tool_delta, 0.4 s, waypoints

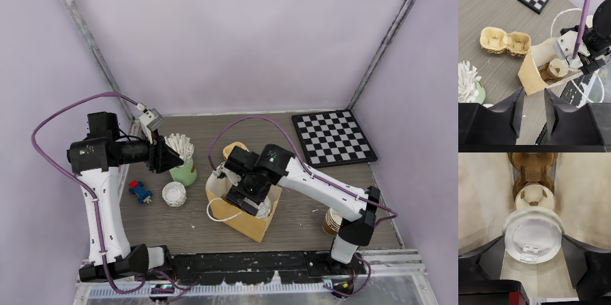R 60 713 296, -20 97 10, 48 1 88, 78. L -162 554 364, 82 41 41, 54 -27 -80, 29. Camera 940, -2 83 56, 100 3 0

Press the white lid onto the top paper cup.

R492502546499500500497 L473447491513488517504
